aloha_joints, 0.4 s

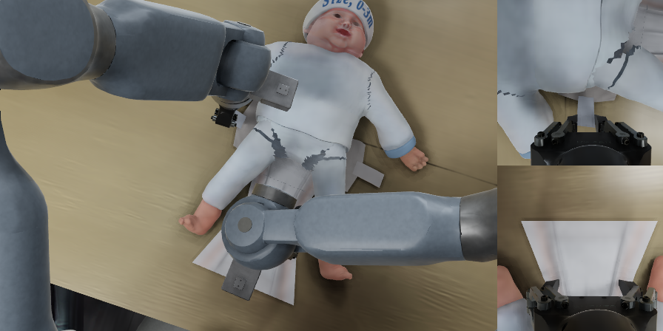R joints -155 -80 91 110 -13 -20 -64, 277 39 9, 9 -1 -100, 9 100 0, 85. L joints -55 -75 124 -94 -74 30 24, 464 157 39, 4 7 -100, -100 0 -4, 26. Camera 175 31 1090, 20 6 -98, 30 -95 0
[-0.952, -1.317, 2.166, -1.636, -1.297, 0.525, 0.426, 0.25, -2.708, -1.398, 1.593, 1.924, -0.227, -0.357, -1.111, 0.83]

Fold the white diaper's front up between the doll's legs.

[-0.953, -1.468, 2.175, -1.606, -1.373, 0.638, 0.428, 0.38, -2.708, -1.398, 1.593, 1.924, -0.226, -0.357, -1.111, 0.66]
